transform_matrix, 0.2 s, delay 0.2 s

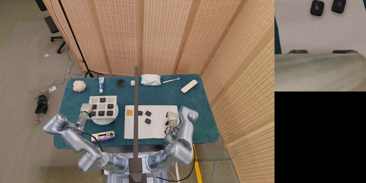R 337 -251 83, 12 46 -88, 97 -25 0, 55, tips -21 89 126, -35 132 145, -32 80 87, -47 77 77, -62 78 66. L 411 362 124, 1 -17 -99, 100 -5 2, 47, tips 1 87 125, 17 129 143, 24 77 98, 36 78 78, 52 78 69. Camera -129 -8 1287, 53 -1 -85, -3 -100 -1
right matrix: 0.222 0.968 0.115 0.337 0.853 -0.250 0.459 -0.251 0.473 -0.004 -0.881 0.083; gripper: 0.055; thumb: -0.021 0.089 0.126; index: -0.035 0.132 0.145; middle: -0.032 0.080 0.087; ring: -0.047 0.077 0.077; little: -0.062 0.078 0.066
left matrix: 0.052 0.999 0.009 0.411 0.984 -0.049 -0.169 0.362 -0.168 0.017 -0.986 0.124; gripper: 0.047; thumb: 0.001 0.087 0.125; index: 0.017 0.129 0.143; middle: 0.024 0.077 0.098; ring: 0.036 0.078 0.078; little: 0.052 0.078 0.069

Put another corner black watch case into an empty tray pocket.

right matrix: 0.224 0.968 0.116 0.337 0.852 -0.252 0.458 -0.251 0.473 -0.003 -0.881 0.083; gripper: 0.061; thumb: -0.021 0.089 0.125; index: -0.035 0.131 0.145
left matrix: 0.099 0.995 0.003 0.406 0.981 -0.098 -0.167 0.316 -0.166 0.020 -0.986 0.145; gripper: 0.054; thumb: 0.001 0.087 0.124
